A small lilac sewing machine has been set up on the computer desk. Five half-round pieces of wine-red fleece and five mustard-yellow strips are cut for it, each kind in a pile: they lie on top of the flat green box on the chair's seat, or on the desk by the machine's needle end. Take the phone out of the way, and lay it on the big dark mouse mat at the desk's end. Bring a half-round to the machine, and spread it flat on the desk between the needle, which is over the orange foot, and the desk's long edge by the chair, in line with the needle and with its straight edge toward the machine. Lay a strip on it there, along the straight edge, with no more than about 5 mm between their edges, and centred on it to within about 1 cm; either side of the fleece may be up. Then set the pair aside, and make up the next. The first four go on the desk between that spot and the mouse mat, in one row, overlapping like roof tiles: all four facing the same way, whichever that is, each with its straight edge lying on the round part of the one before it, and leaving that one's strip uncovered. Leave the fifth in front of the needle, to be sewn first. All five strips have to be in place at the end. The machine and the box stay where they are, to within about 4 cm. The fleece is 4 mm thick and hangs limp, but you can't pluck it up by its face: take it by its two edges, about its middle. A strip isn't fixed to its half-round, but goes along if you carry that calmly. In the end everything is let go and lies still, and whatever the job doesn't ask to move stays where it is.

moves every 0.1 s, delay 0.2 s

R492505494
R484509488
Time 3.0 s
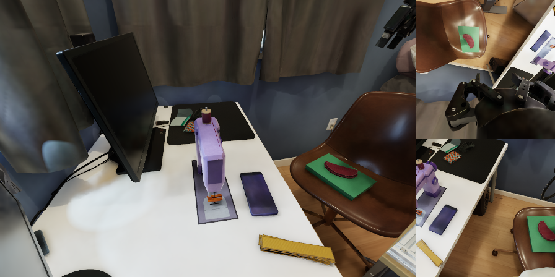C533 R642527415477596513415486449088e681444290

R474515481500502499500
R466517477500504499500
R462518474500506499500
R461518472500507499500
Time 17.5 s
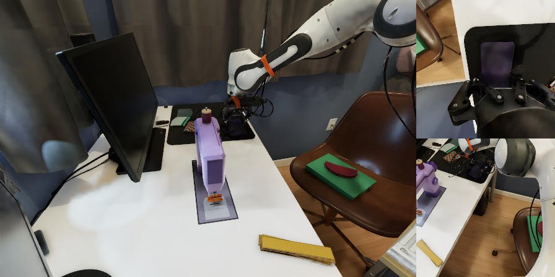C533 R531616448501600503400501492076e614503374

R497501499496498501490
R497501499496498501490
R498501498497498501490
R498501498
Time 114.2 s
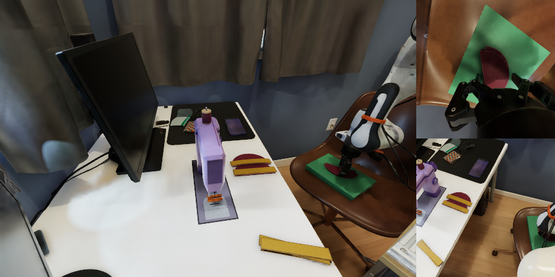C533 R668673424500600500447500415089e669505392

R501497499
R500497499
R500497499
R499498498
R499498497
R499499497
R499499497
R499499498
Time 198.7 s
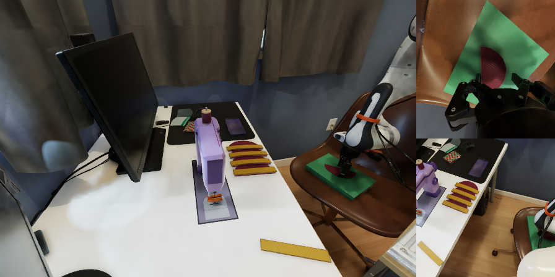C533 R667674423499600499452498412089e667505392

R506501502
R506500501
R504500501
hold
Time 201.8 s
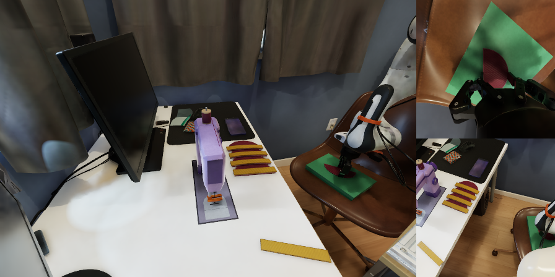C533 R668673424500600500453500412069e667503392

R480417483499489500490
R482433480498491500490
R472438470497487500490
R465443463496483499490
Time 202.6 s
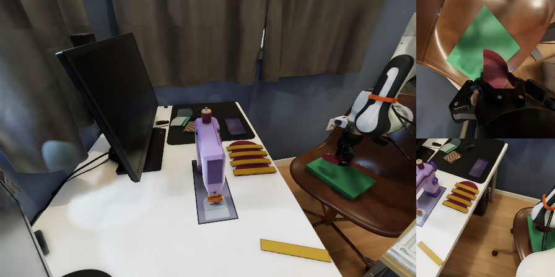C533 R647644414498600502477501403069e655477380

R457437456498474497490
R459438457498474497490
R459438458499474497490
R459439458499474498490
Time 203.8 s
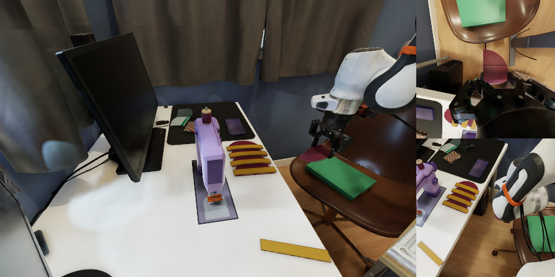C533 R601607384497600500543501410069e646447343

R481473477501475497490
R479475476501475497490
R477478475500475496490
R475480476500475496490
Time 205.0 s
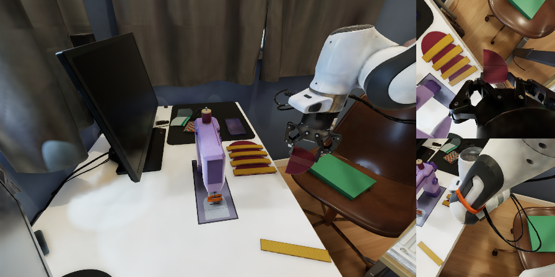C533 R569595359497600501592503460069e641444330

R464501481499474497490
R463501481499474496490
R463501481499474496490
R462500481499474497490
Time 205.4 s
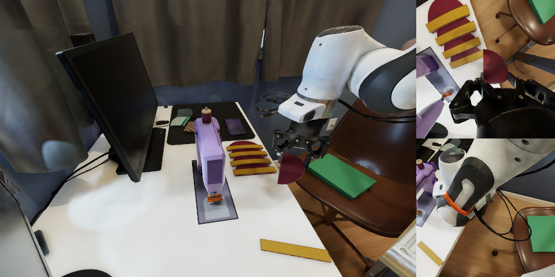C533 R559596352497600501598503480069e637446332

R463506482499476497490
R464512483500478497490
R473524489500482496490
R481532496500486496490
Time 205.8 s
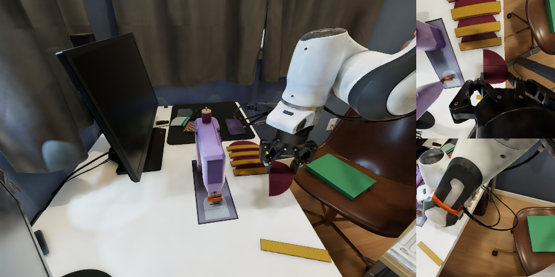C533 R546597343497600500600503504069e630451338

R489529503500491496490
R494528507500495497490
R496524509501498498490
R496520509
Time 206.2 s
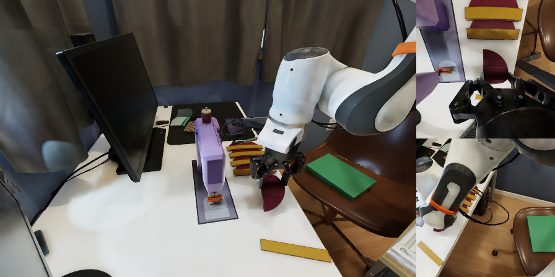C533 R543606340499600498599501513069e623456342

R496516508
R495510507
R496507507
R496506508
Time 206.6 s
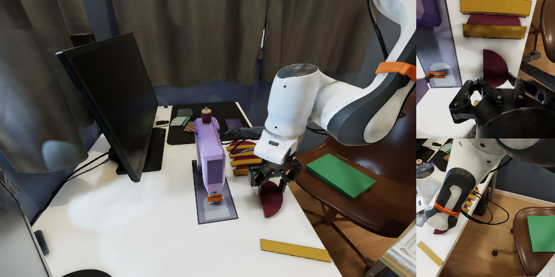C533 R543612340501600498599500513069e619460345

R496506508
R496507508
R496507508
R496505508
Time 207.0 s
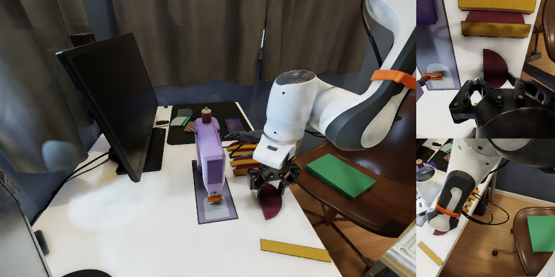C533 R543615340501600498599500513069e617462346

R496502508
R496499508
R497497509
R497497509
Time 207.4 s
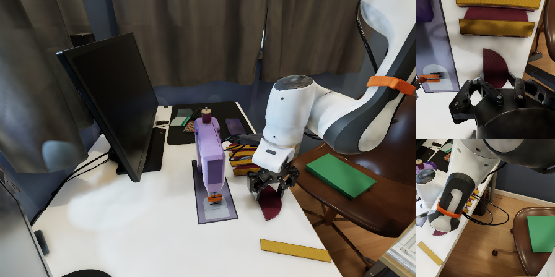C533 R543617340501600498599500513069e616463346

R498497507
R499498505
R500498502
hold
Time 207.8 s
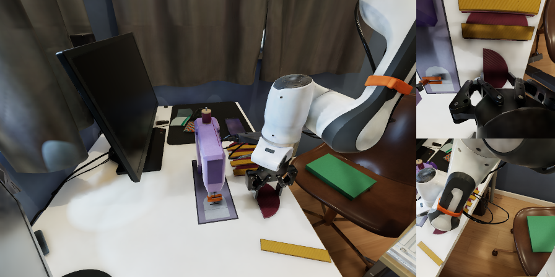C533 R542616342500600499599500514069e616463346

hold
hold
R501499501
R501499501
R501499501
R501499501
R501499501
R501499501
R501499501
R501499501
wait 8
R501499499500499500520
R501498499500499500520
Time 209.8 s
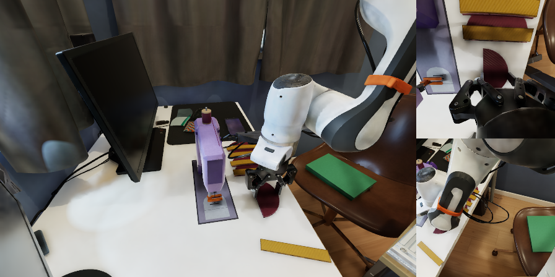C533 R542616342500600500599500514069e616463346

R501487499500499500519
R501477499500500500509
R502469492499504500500
R504465486499507500500
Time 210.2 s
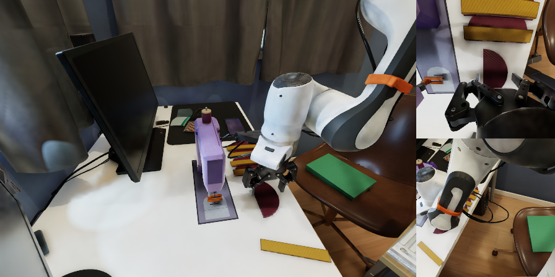C533 R541614343500600501599500515089e617462345

R508471481498515500500
R510478479498521500500
R511486477499527500500
R511491476499530500500
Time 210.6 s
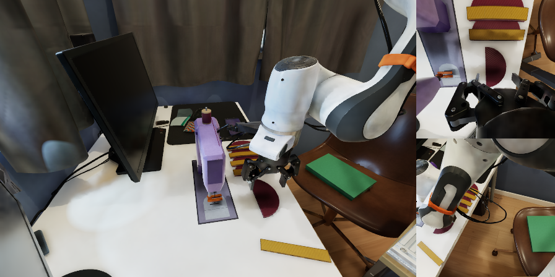C533 R540605340500600501600500506089e621457341

R509495474499531500500
R508496475499532500500
R507498477499532500500
R507498478499532500500
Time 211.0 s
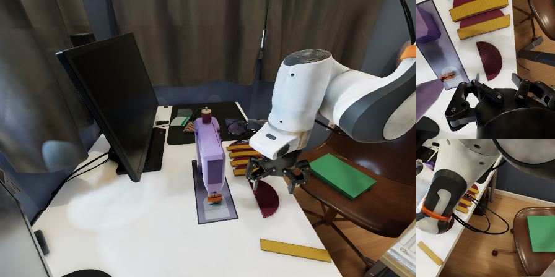C533 R542603332500600501597500476089e622454336

R506499479499533501500
R506499479499533501500
R506499478499533501500
R505499478499532502500
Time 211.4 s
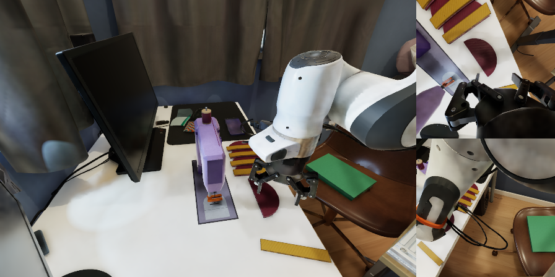C533 R543603327501600501588499452089e622453332

R504500478499532502500
R504500477499532502500
R504500477499532502500
R504500477499533502500
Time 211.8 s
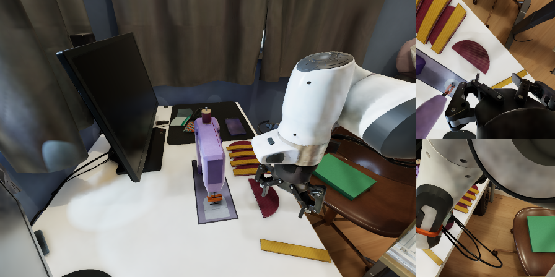C533 R545603321502600501570500429089e621452329

R504500478499533502500
R504501478499533503500
R504502478499532503500
R504503478499532503500
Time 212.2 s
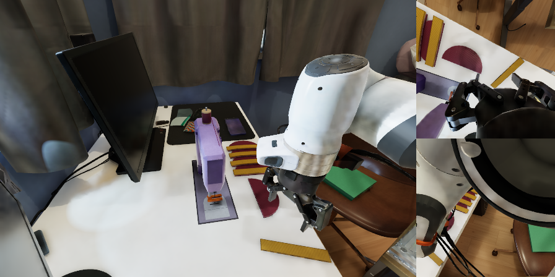C533 R545603314502600501543501410089e621452325

R504505478499532502500
R504506479498533502500
R504509480498533502500
R504512482498533502500
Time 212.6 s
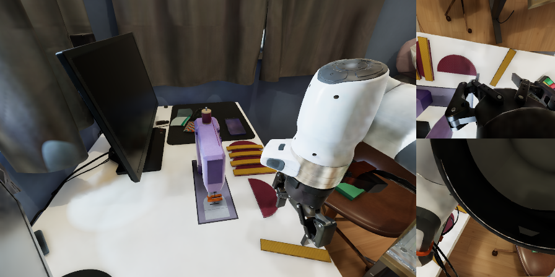C533 R546604308501600502516501401089e620452321

R503518485498528502500
R503522487498522501500
R502525489498517501500
R501524492498514501500
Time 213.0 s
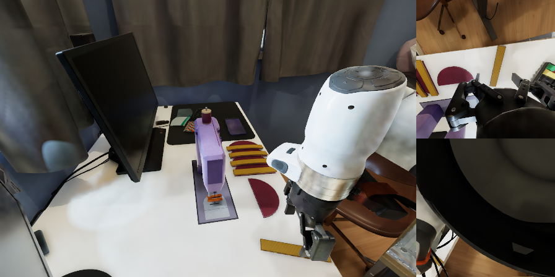C533 R547606304501600502494502400089e619452319

R499522494498510501500
R498520496498507501500
R497519497499505501500
R496518498499504501500
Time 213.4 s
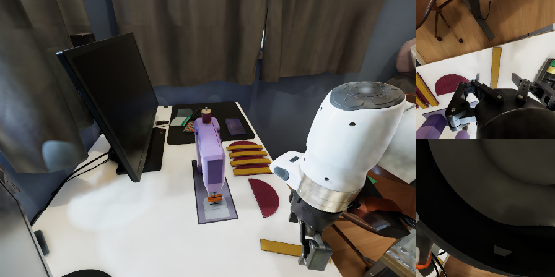C533 R548610303501600501486501401089e616454318

R496519497499503501500
R495517497499503501500
R495514497499503502500
R494512497499503502500
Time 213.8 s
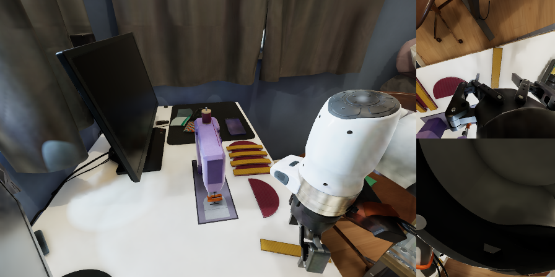C533 R549613303501600501485501401089e614455318

R495510497499503501500
R495509497499504501500
R495509498499504501500
R496508498499503501500
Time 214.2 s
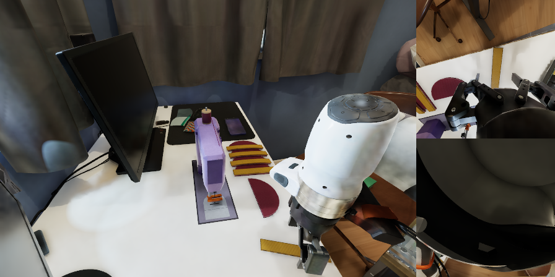C533 R548613303501600501485501401089e613456318

R498507499
R499504499
hold
hold
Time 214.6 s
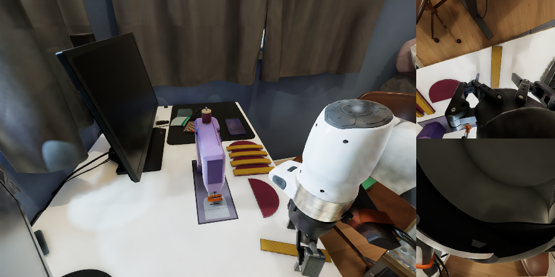C533 R548616302500600500482500402089e612458318

R500498501
R500498501
R501498501
R501498501
R501498501
R501498501
R501498501
R501498501
R501498501
R501498501
R501498500
R502499500
R502499500
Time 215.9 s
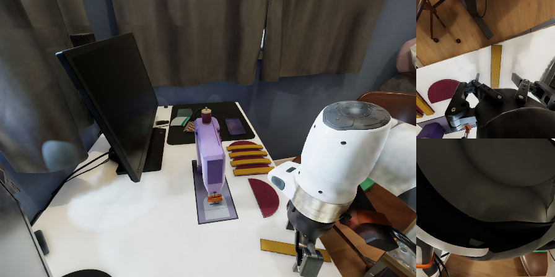C533 R547616302500600500482500402089e611458319

R502500500
R503500500
R503500500500499500460
R503500500500499500460
R502500500500500500460
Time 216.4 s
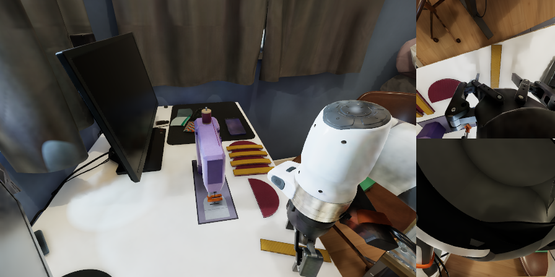C533 R547616302500600500482500402086e611458319

R501499500500500500460
R500499500500500500460
R500500500500500500462
R500500500500500500473
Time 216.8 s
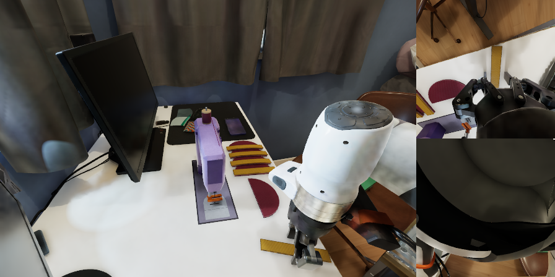C533 R547616302500600500482500402038e612458318

R500500500500500500483
R500500500500500500491
R500500500500500500491
R500500500500500500491
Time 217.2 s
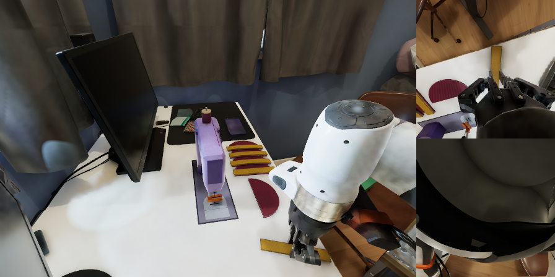C533 R547615302500600500482500402025e612457318

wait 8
R500490500
R500480500
R500465501500503500490
R501454502499506499490
R501451508499512498490
R501453515499518498490
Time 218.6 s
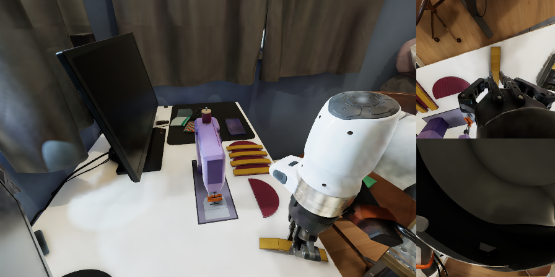C533 R546609303499600501479500402025e616454318

R500464523499522499490
R499474526499525499490
R498485528499527498490
R497493529499528498490
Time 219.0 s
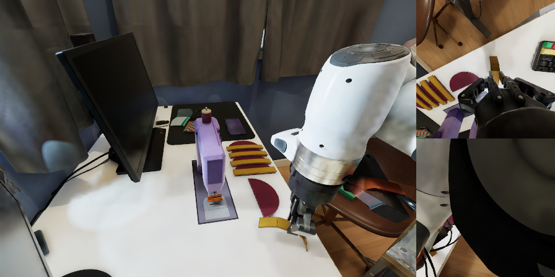C533 R544596309498600501462500408025e625449318

R495497530499528498490
R492498531499529498490
R489498531498529498490
R487498531498529498490
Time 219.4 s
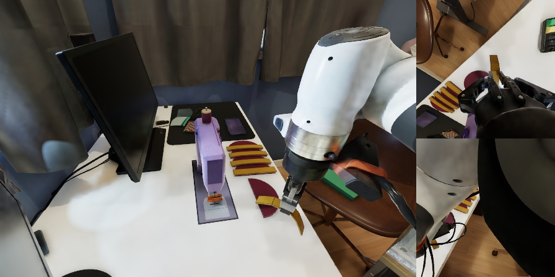C533 R544595319498600501439500421025e628447319

R486499531498529498490
R486500531498529498490
R485503530498528498490
R484506530498528498490
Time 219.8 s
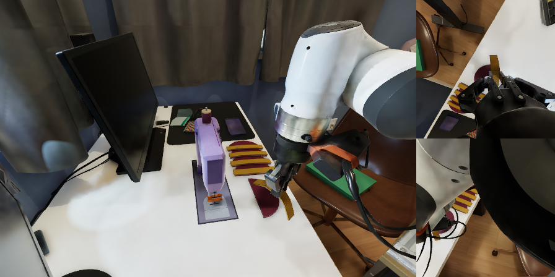C533 R542592329498600502419499441025e628448321

R485515528498529498490
R485522526497529498490
R487533519497528498490
R487539513497526498490
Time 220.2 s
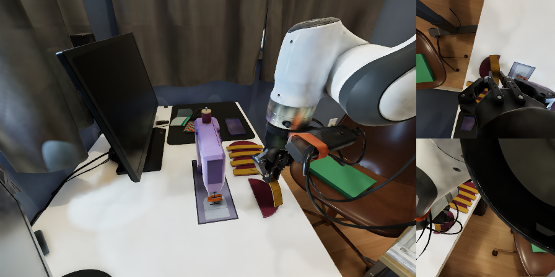C533 R540593338498600502406499465025e625449323

R487534506498519499490
R487534502498512500490
R487531499499508500490
R488528498499505500490
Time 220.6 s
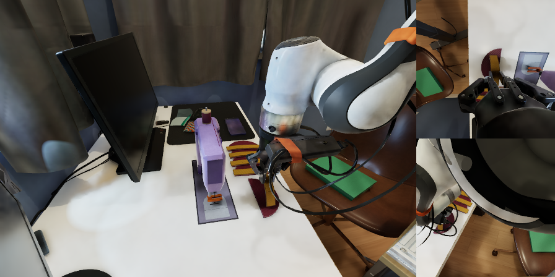C533 R539601342500600501401500483025e620453325

R488526498499504500490
R488521499499503500490
R488519500499503501490
R489518500499503501490
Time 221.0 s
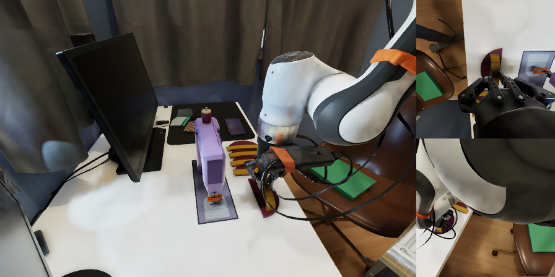C533 R539606342501600501401501485025e616455326

R489519499499503501490
R490519499499503500490
R490519499499503500490
R490516499
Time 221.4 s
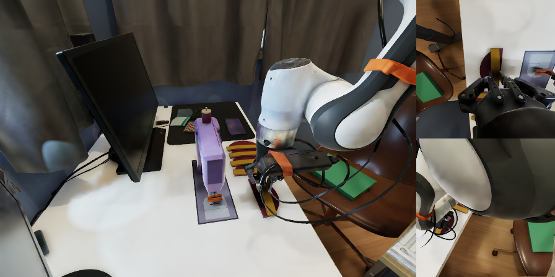C533 R539609342501600501401501486025e614457327

R490514499
R490511499
R490510499
R490509499
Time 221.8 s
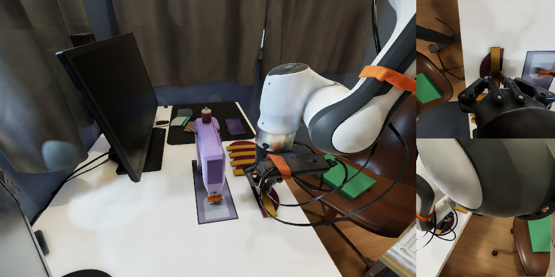C533 R539611342501600500401501486025e613458327

R490509499
R492509499
R494507500
R497504500
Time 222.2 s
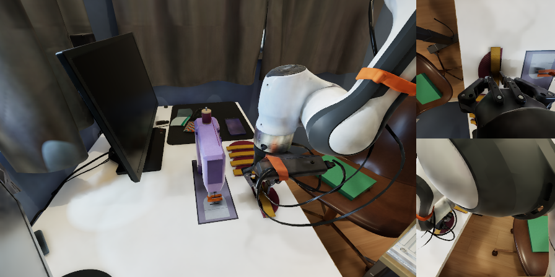C533 R537612342500600500401500488025e611459327

hold
hold
R501497500
R501497500
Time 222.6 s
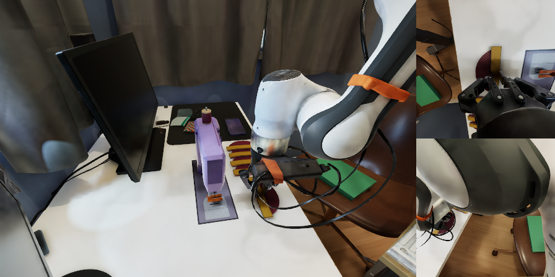C533 R536614342500600500401500488025e610461327

R502498500
R502498500
R502498500
R502498500
R502498500
R502498500
R502498499
R502498499
R502498499
R502499499
R503500499
R503500499
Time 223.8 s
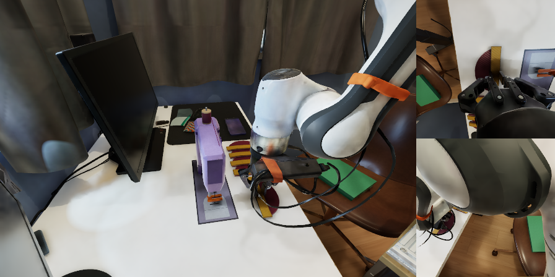C533 R536613342500600500401500488025e610460327

R502500499
hold
hold
hold
hold
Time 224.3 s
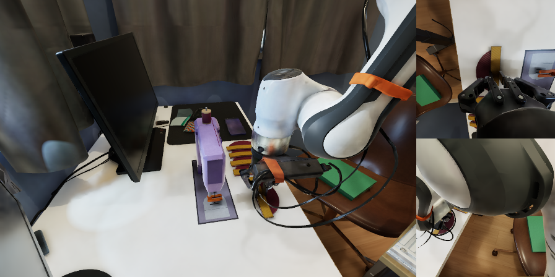C533 R536613342500600500401500488025e610460327

R500499500500500500540
R500499500500500500540
R500493500500500500540
R500487500500500500540
R502475500500500500540
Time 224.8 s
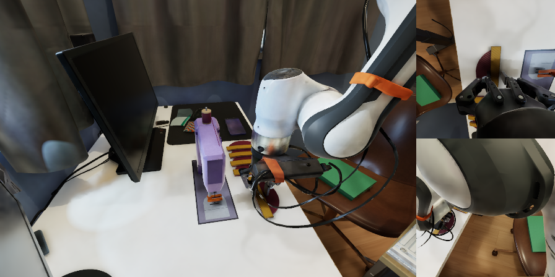C533 R536613342500600500401500488046e611460327

R504465500500500499532
R509459499500500499523
R512457499500500499513
R515462499
